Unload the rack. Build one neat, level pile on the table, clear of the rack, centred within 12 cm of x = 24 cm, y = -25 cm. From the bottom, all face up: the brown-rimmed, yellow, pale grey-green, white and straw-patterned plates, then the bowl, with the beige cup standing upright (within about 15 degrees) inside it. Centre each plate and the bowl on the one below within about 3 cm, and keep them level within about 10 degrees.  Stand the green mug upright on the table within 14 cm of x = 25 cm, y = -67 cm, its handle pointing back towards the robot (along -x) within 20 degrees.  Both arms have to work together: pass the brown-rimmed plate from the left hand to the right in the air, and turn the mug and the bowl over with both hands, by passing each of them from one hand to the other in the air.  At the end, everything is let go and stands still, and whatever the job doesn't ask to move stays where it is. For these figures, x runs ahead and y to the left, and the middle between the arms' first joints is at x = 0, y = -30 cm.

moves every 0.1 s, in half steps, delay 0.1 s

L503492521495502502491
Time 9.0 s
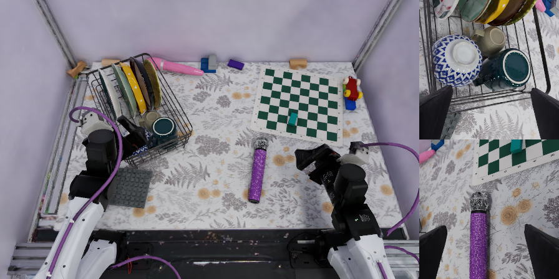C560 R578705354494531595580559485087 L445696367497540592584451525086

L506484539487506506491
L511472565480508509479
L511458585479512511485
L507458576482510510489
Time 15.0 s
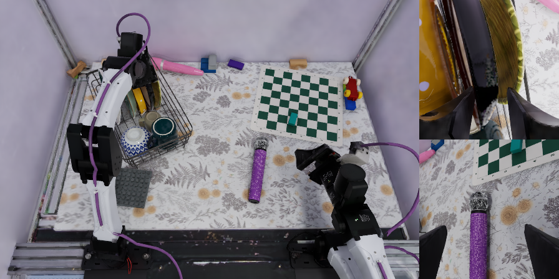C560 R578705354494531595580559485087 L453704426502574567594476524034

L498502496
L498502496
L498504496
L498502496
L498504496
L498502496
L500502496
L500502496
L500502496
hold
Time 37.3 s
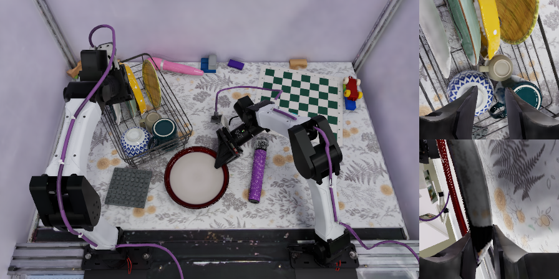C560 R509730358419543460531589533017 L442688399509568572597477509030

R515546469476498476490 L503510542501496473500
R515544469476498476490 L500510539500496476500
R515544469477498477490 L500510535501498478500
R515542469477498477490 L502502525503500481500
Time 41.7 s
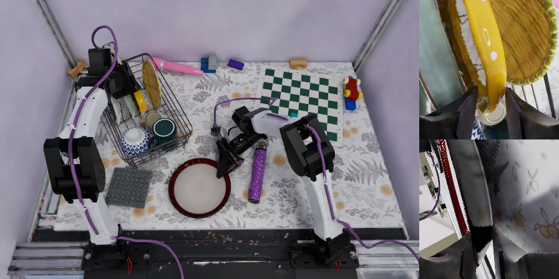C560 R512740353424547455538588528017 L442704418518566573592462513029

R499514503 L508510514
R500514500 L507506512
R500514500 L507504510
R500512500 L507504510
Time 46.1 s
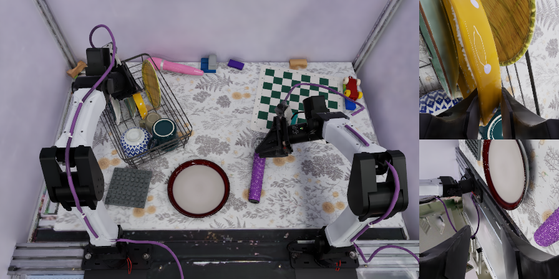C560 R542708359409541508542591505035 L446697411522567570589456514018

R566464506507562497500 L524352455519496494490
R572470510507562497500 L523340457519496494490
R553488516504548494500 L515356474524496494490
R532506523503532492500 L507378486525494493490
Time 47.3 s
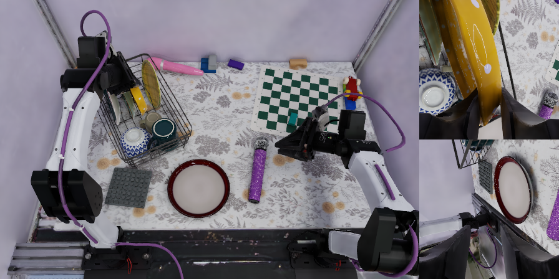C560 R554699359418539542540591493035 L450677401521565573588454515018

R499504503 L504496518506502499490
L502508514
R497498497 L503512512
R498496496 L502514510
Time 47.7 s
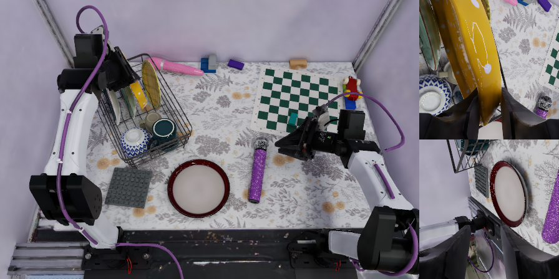C560 R555700360419541543542590493035 L450673402522561576587453513018

R498496496 L502514510
R498496496 L501516508
R498496496 L502514505
R499496498 L503510501
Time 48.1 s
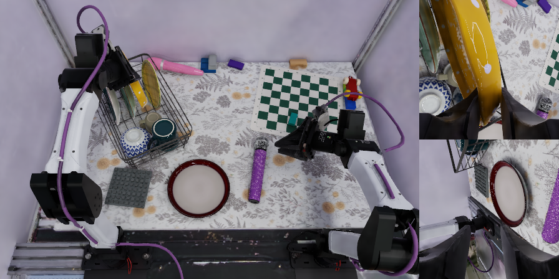C560 R555700360419541543542590493035 L450674404522561576587453513018

R499496498
R499496498 L503500497
R499496498 L503500497
R499494498 L503500497
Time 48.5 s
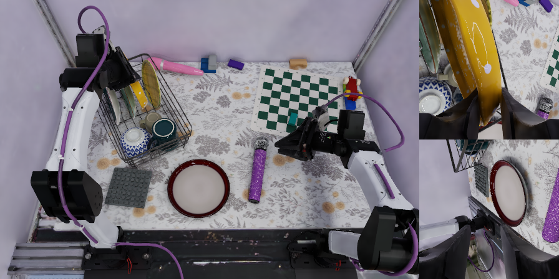C560 R555700360419541543542590492035 L450675404522561576587453513018

R500494500 L501500497
R500494500
R498494501 L501500497
R499494503
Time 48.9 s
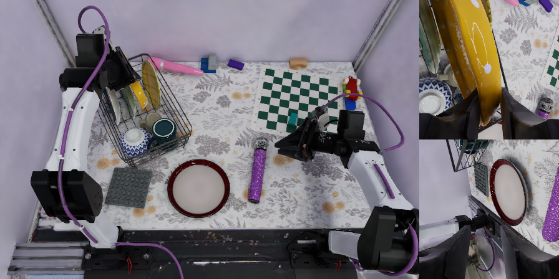C560 R555700359419541542542590492035 L450675404522561576587453513018

R499494503
R501496502
hold
hold
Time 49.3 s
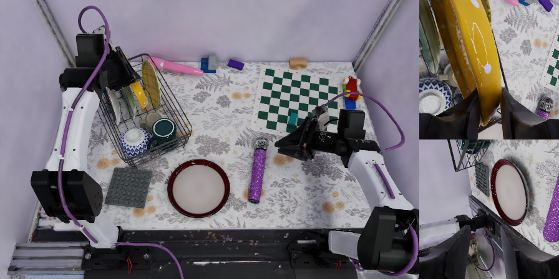C560 R555699360419541542542591493035 L450675404522561576587453513018

hold
R502500499 L519498487501506506490
R503498501500504500500 L536498478504510514490
R506496499 L558498463505518526490
R508494499501506502500 L570496450509522535490
R508492499501506502500 L548492455507516532490
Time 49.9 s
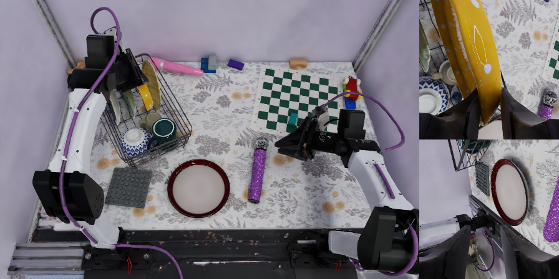C560 R555699360419540542542591493035 L458676402525562575591458505018

R507490497501506502500 L537492449509512535490
R509490496499508503500 L528498449511510539490
R510492498499508503500 L511508456507504536490
R512492497497508503500 L516512447506508539490
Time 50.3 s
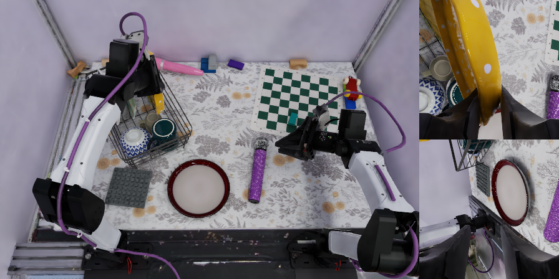C560 R555698359419540543542591494035 L469674395527561575595471490018

R511494495497508503500 L523512444507510541490
R509496496497508503500 L511514451506506539490
R508494494497508503500 L514516442507508541490
R508496494495508504500 L510516439509508544490
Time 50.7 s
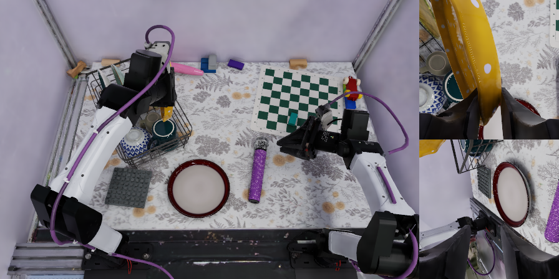C560 R556697359420539545541591494035 L479674387528561574596484477018

R508498494495508502500 L495518448508502542490
R510498493495510502500 L498520442509504544490
R510498493495510502500 L498524440509506546490
R510500493495510502500 L486526449509500544490
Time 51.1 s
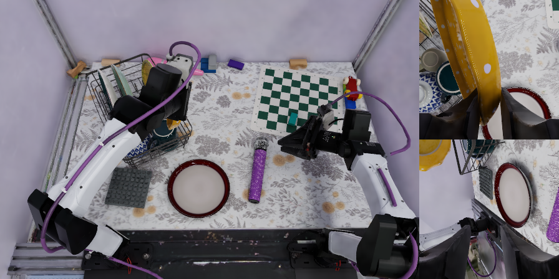C560 R556696359420538546540591494035 L486676377528561574594498466018

R512504493493510503500 L489528441509502546490
R512506493493510503500 L486530438510502548490
R510506493493510503500 L475530448510498548490
R509506492493508503500 L474534441511500550490
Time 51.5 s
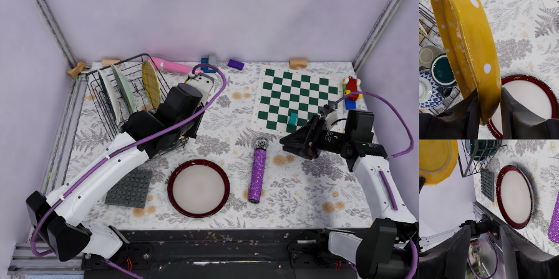C560 R557694359421538548540592494035 L494679367528562573589512456018

R509508490493508503500 L471536443514500553490
R509510492493510503500 L463536451514498551490
R510510489493510503500 L463540446514500553490
R510508489493510503500 L461542447518500556490
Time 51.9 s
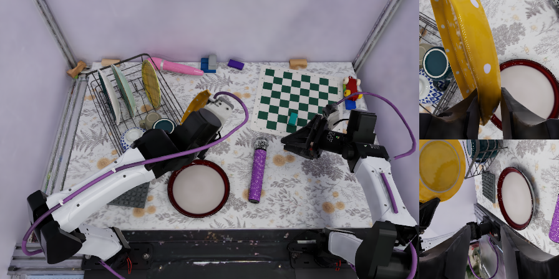C560 R558693359422537550539592494035 L499683356529563572581525446018

R510510493493510503500 L453540457520496555490
R510510493493510503500 L451546454520498557490
R509512492491510504500 L448550455521498558490
R510512493493510503500 L441544469525494557490
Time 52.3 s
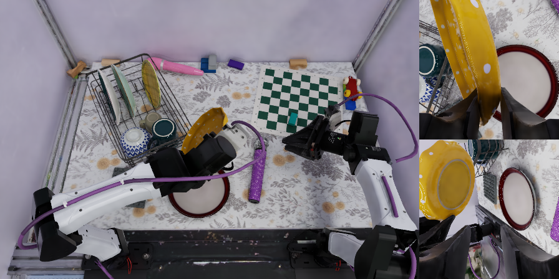C560 R559693359422537551539592493035 L504689345529564571570536439018

R512510493493510503500 L440550467527498560490
R512510493495510502500 L439556470529498561490
R510510493495508502500 L435550482530494559490
R509512492493508503500 L436558484530498563490
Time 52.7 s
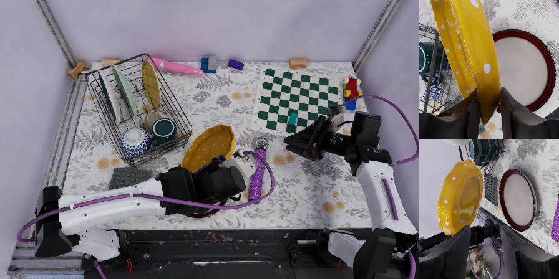C560 R560692359423536553538592492035 L506696334529565570558546433018

R510512493493510503500 L436564489533500566490
R510512493493510503500 L431556502536496563490
R511510491493510503500 L431564502537500565490
R512510493495510502500 L433564507541504563490
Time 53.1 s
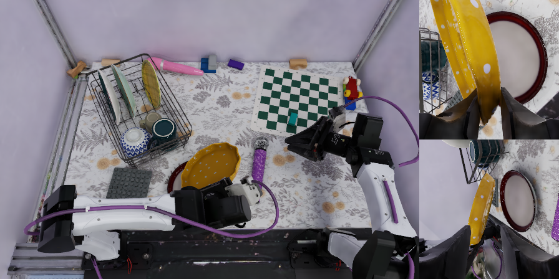C560 R560692358424536554538592492035 L506706326526568568543555429018

R510512493493510503500 L434546518543502558490
R510514493493510503500 L433552521544506561490
R509514492493510503500 L431550528547508562490
R512514493493508503500 L431540532548506560490
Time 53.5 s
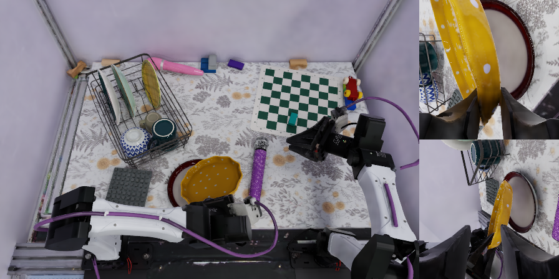C560 R561691358425535556537593492035 L506718322524569568530561427018

R510514493495508502500 L427538537546508560490
R510514493495508502500 L426526541546506556490
R508514494493508503500 L428518545548506553490
R508512494495508502500 L427514543548504553490
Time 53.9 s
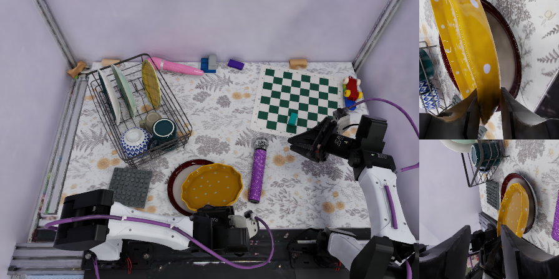C560 R562691358426535557537593491035 L505727320523570568516566427018

R508514494493508503500 L427508543547504552490
R507514495493506503500 L427496543544500546490
R507514495493506503500 L426498541541498543490
R506514493493506503500 L427500539538496542490
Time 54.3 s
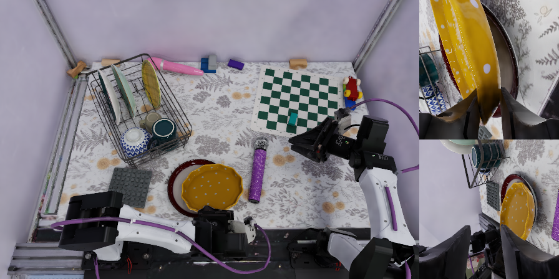C560 R563691358426535558537593491035 L504731321523567571509571430018

R506512493495506502500 L427506539537496545490
R505506496496504502500 L425510537535496546490
R504502498 L424512536534496546490
L422510532531496545490
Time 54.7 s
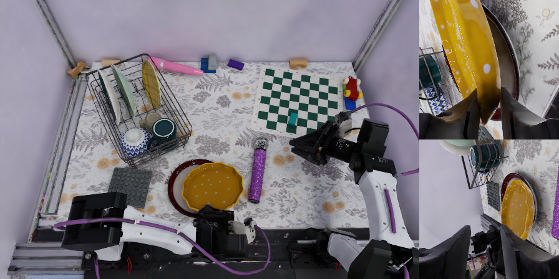C560 R563692357427535559535593488035 L505732322523564573509574433018

L423508529528496544490
L423506529528496544490
L423506529526494545490
L423504528526494545490
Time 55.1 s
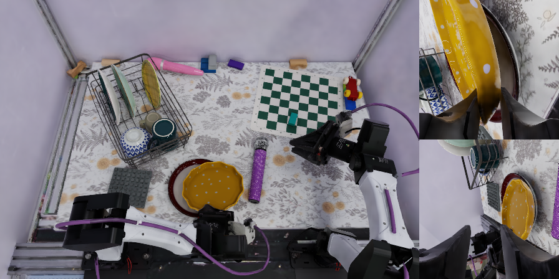C560 R563692357427535559535593488035 L505732323523563574508575434018

L423504528526494545490
L424502527525494542490
L430496524521496539490
L441488519516496532490
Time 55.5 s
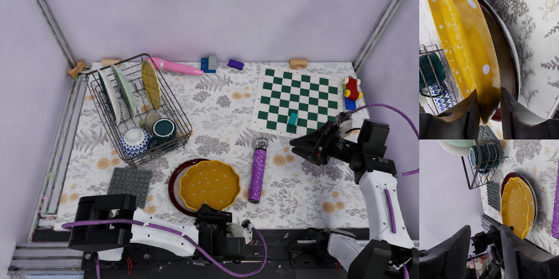C560 R563692357427535559535593488035 L502735324518561577503578438018

L456482515513496525490
L464480513513498520490
L474478511513498514490
L481478511511498510490
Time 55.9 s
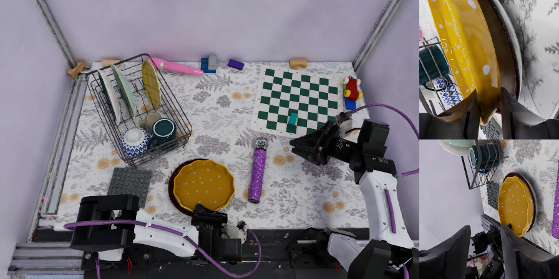C560 R563692357427535559535593488035 L497735324513561578496579439018

L487480510511498506490
L493482510510498502490
L499486507508498499490
L503490503
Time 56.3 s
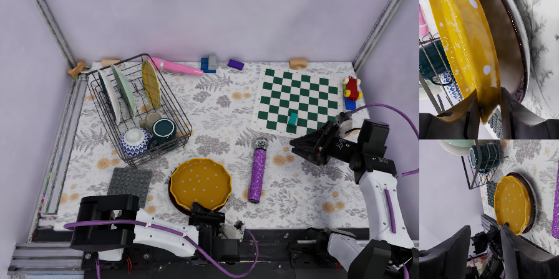C560 R563692357427535559535593488035 L495734325510559580493581442018

L504494500
L506496499
L506498499
L506498499
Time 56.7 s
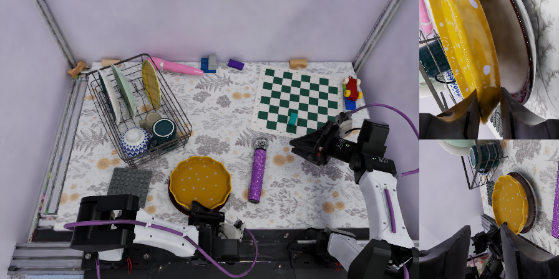C560 R563692357427535559535593488035 L495733326509557582492582444018

L505498498
L505498498
L505498498
L506498499
L506498499
L504498500
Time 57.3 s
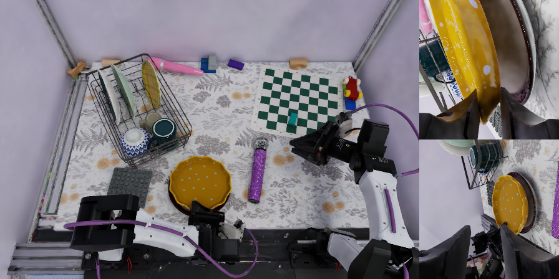C560 R563692357427535559535593488035 L495733326509557582493582443018

L504498498
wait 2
L499512503
L496524506498498501490
L496530506
L492538508
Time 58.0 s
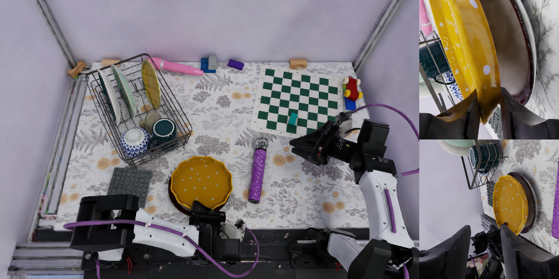C560 R563692357427535559535593488035 L496733326511557582495582443018

L487538506
L483538505499498507490
L481530506498500510514
L481524506498500510511
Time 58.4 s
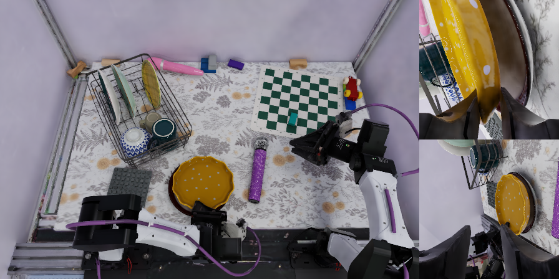C560 R563692357427535559535593488035 L497734326512557582498582443018

L479518498498500510510
L480520485491500510500
L478514470490500511500
L479506457489500509500
